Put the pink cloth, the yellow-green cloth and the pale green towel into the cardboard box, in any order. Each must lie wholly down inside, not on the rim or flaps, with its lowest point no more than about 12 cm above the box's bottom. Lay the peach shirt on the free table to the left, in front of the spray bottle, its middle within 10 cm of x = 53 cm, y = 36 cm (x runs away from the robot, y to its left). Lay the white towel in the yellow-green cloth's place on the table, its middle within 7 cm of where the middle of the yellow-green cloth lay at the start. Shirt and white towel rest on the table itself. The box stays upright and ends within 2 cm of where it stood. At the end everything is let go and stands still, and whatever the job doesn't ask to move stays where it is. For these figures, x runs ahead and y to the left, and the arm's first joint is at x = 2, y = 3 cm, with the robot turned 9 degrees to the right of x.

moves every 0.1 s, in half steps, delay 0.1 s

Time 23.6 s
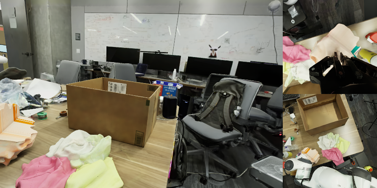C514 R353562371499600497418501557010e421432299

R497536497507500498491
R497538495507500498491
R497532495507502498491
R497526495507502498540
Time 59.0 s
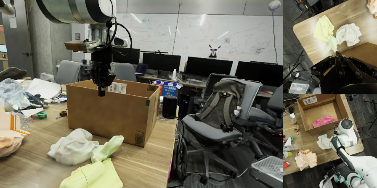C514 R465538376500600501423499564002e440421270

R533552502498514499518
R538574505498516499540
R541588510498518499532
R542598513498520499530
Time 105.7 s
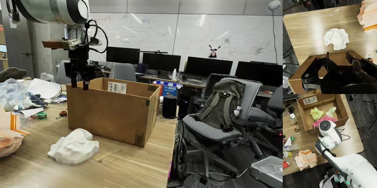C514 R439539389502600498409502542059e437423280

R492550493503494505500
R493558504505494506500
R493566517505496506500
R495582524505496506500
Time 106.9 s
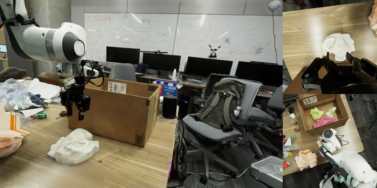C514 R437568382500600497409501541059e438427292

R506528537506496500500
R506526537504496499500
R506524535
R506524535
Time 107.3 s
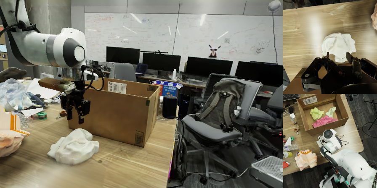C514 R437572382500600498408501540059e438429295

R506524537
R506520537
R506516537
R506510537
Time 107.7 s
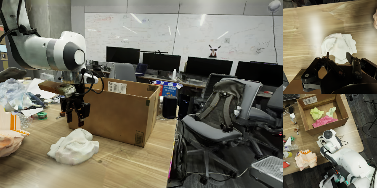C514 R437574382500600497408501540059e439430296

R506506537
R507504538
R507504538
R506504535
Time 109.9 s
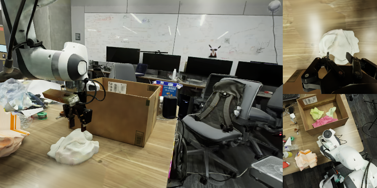C514 R437584386500600499408500538059e439435305

R495586509
R495574515
R495564515
R495556515
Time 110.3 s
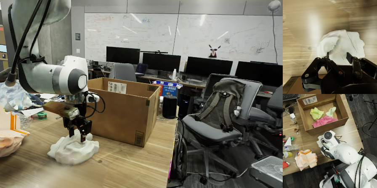C514 R437595385499600498407500538059e440441312

R498552514
R498538514502504499460
R498528512502504499460
R498520512502504499460
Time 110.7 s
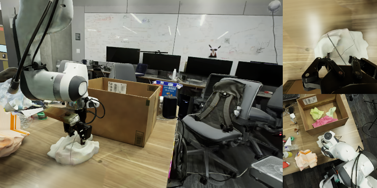C514 R437600385499600499407500538051e440444315

R497514511501502498460
R497514510501502498465
R497514510501504498475
R498514506501504498485
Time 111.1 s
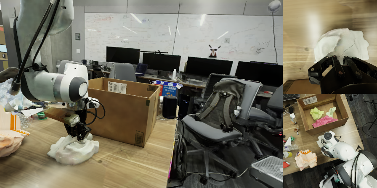C514 R437601386499600499407500538013e440445316

R498510506500502500491
R499508504500502500491
R499504502500502500491
hold
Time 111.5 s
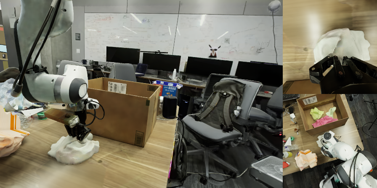C514 R437602387500600499408500539010e439446317

hold
hold
hold
R499470498
R499442496
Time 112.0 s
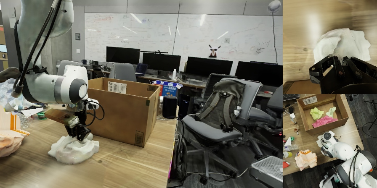C514 R437602387500600499408500539010e439446317

R498402493
R498366487
R497340476
R493328467
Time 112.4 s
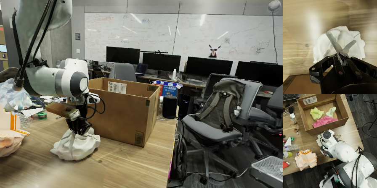C514 R437594390501600501408500539010e439442313

R492330458
R492338452
R492362452
R491382453
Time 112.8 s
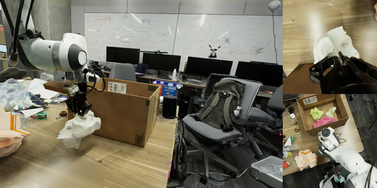C514 R437572390502600501408501539010e438432299

R492422456496498505491
R493454460496498505491
R493476462496498505491
R494488465496498505491
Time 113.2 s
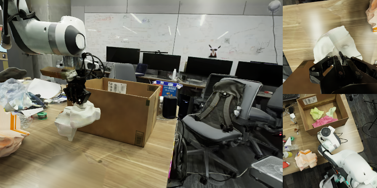C514 R437561388502600501408501540010e438427291

R493488469496498505491
R494486473496498505491
R497484476497496503491
R499484483
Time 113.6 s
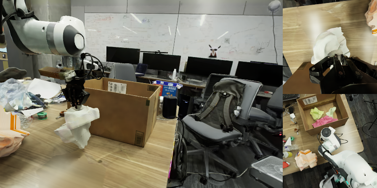C514 R436561386501600500408501540010e438426290

R501488490
R502494494
hold
R499504502
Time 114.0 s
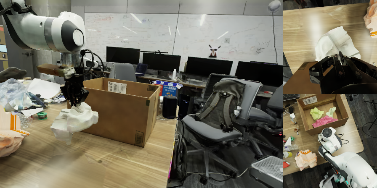C514 R436559384500600500408500539010e438425287

R499506504
R499506504
R500504506
R500504506
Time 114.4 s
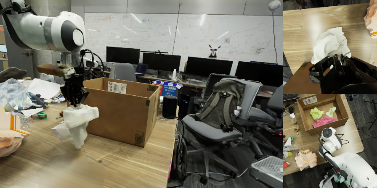C514 R436559384500600499408500539010e438425287

R500504506
R500504506
R500504506
R500504506
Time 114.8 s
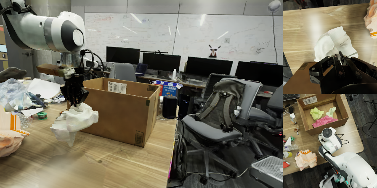C514 R436559384500600499408500539010e438425287

R500504506
R518504482
R537504459
R541502454
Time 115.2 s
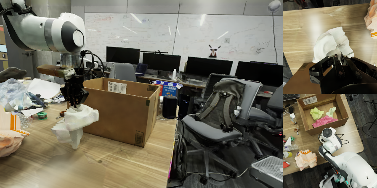C514 R437560383500600499408501539010e438425287

R551500436
R554496424
R558492413
R543488427506500502491
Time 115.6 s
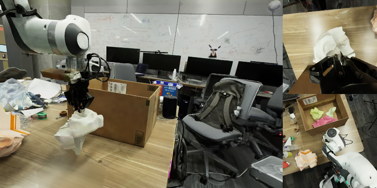C514 R444562376500600497408502539010e439424285

R544490423506500502491
R545492422506500500491
R551496413506500500491
R540494429506500500491
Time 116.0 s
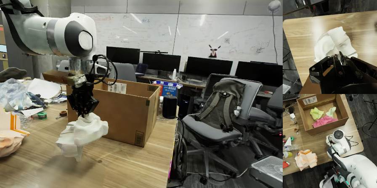C514 R451563367500600496408501539010e440423278

R542504429506498500491
R542516429508498500492
R548528423506498500491
R536520438506500500492
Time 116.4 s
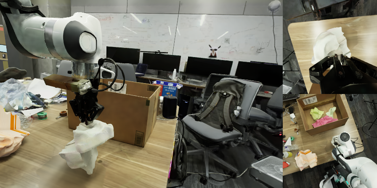C514 R458565358499600497408501539010e441422274

R522538454506500500492
R508552473507498498492
R503556482507498498492
R502564488
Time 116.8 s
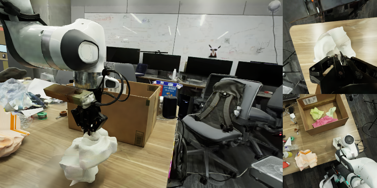C514 R462571352499600498408500540010e442422275

R502562492
R504546495
R505540497
R505534497
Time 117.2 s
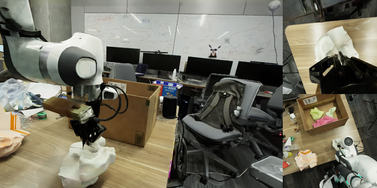C514 R461579351500600498408500539010e444424282

R504530499
R506522500
R506520502
R506518502
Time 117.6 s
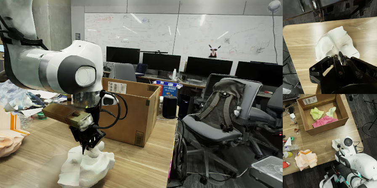C514 R461583350500600498408500539010e445426286

R505520504
R505520504
R505522504
R505516504
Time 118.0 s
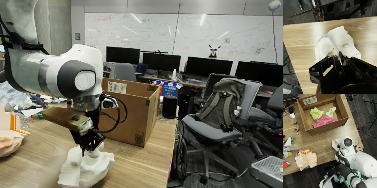C514 R461586350500600499408500539010e445427289

R505512504
R505506504
R505502504
R505500504
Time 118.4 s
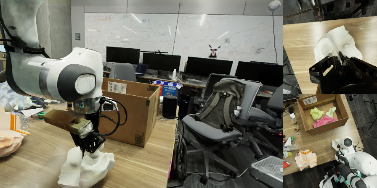C514 R461588350500600498408500539010e446427291

R505500504
R503500503
hold
hold
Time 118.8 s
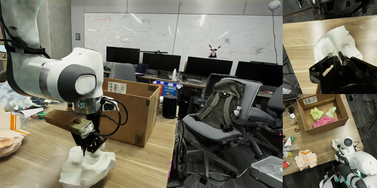C514 R462587351500600500408500539010e446428291

hold
R499500498500500500540
R499500498498500499540
R499500498498500499540
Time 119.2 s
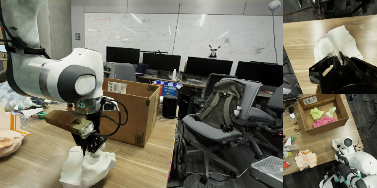C514 R462588351500600500408500539016e446428291

R499500498498500499538
R499500498500500500529
R499500498500500500520
R499500498500500500510
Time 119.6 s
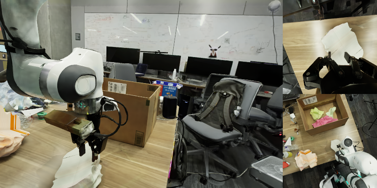C514 R462588351500600500408500539054e446428291

hold
hold
hold
hold
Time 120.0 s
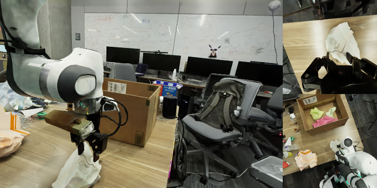C514 R462588351500600500408500539060e446427291

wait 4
R500462500
R500426500
R500378500
R499340498
R497316495
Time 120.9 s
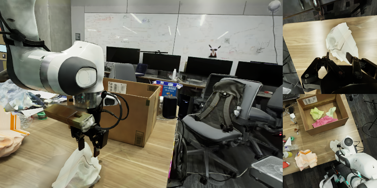C514 R462581352499600500408500539060e444425284

R498356491
R499358489
R500380485
R500388485
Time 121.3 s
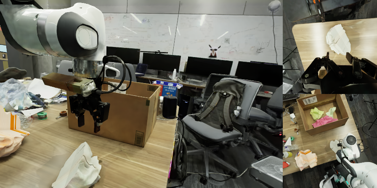C514 R462560352499600501408499538060e440420263

R503416490
R504444495
R504470495
R504486495495502496500
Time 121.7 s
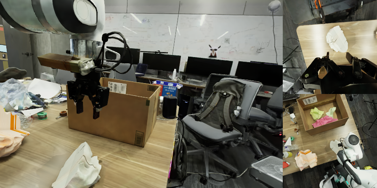C514 R462549352499600502408498538060e437420253

R504490495495502496500
R503490497495502496500
R504490499
R503490503
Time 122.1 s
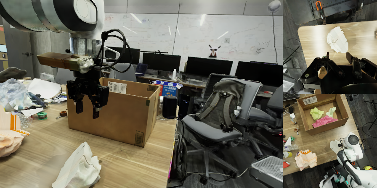C514 R462549351499600500408499538060e437420252

R501492502
R499496502
hold
hold
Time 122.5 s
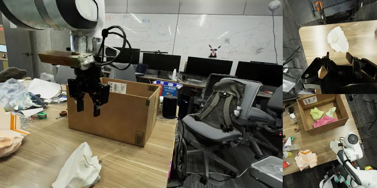C514 R462547351500600499408500539060e437420252

hold
hold
hold
hold
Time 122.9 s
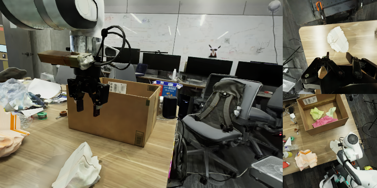C514 R462547351500600499408500539060e437420252

hold
hold
hold
hold
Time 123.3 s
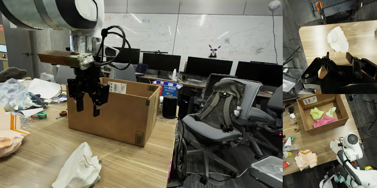C514 R462547351500600499408500539060e437420252

hold
hold
hold
hold
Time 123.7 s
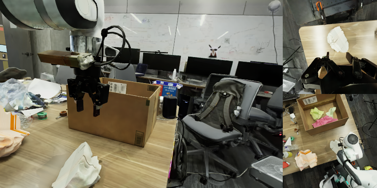C514 R462547351500600499408500539060e437420252

done
